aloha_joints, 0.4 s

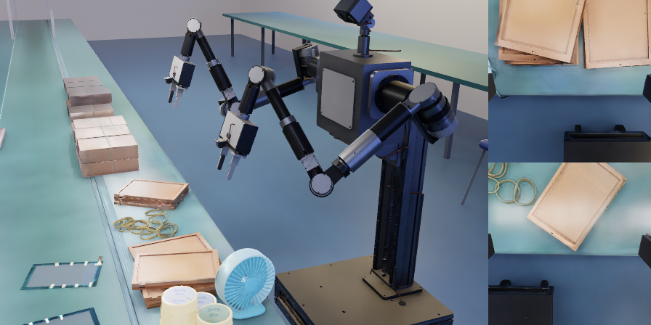R joints 166 -96 -77 -82 -22 137 -19, 660 -342 393, 30 -1 -95, 1 -100 1, 82. L joints -141 -94 128 -103 -20 129 -48, 645 222 317, 34 0 -94, -1 -100 0, 82. Torso joints 531. Base. Head 0 49. Camera 1116 1662 894, -33 -88 -34, -94 35 0
[-2.454, -1.645, 2.238, -1.805, -0.345, 2.247, -0.838, 1.00, 2.894, -1.669, -1.340, -1.430, -0.376, 2.394, -0.332, 1.00, 0.531, 0.000, 0.000, 0.000, 0.000, 0.850]

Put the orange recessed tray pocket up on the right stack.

[-2.454, -1.645, 2.238, -1.804, -0.345, 2.247, -0.838, 1.00, 2.894, -1.669, -1.340, -1.429, -0.376, 2.394, -0.332, 1.00, 0.531, 0.019, 0.003, 0.000, 0.000, 0.850]
